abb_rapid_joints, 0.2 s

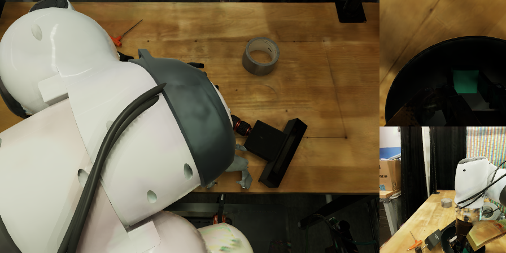R joints 28 4 2 -142 0 146 80, 413 244 27, 0 0 -100, 75 66 0, 32. Camera 3 -22 817, 41 3 -91, 7 -100 0
MoveAbsJ [28.5,3.6,2.3,-141.9,-0.5,146.4,79.8], vmax, fine, tool0;
g_MoveTo 31.9;

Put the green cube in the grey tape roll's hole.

MoveAbsJ [28.3,-0.2,2.4,-141.0,-0.2,141.7,79.3], vmax, fine, tool0;
g_MoveTo 0.0;
